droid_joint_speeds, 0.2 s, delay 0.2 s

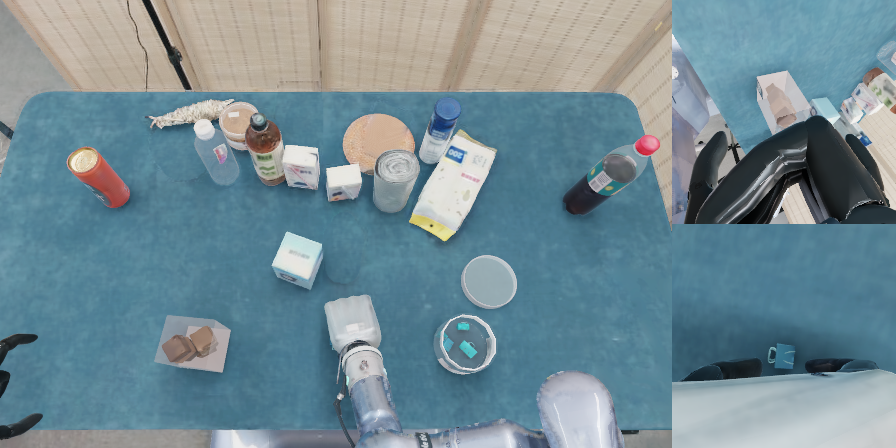R joints 63 -112 26 -97 -3 78 -74, 336 -10 19, -24 28 -93, 95 26 -17, 35, tips -11 96 114, -24 126 139, -27 79 86, -39 82 70, -56 79 65. L joints 51 -110 -97 -101 37 -45 85, 243 406 205, 37 -54 -76, 91 5 41, 98, tips 14 74 134, 26 160 137, 30 80 88, 41 83 68, 58 79 64. Camera 235 -11 846, 36 2 -93, 4 -100 0

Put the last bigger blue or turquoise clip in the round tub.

[0.08, 0.00, -0.13, 0.11, 0.00, -0.10, 0.20, 0.73, 0.000, 0.000, 0.000, 0.000, -0.006, -0.001, 0.000, 0.000, 0.000, 0.000, 0.000, 0.000, 0.000, 0.000, 0.000, 0.00, 0.00, 0.00, 0.00, 0.00, 0.00, 0.00, 0.00, 0.000, 0.000, 0.000, 0.000, 0.000, 0.000, 0.000, 0.000, 0.000, 0.000, 0.000, 0.000, 0.000, 0.000, 0.000]
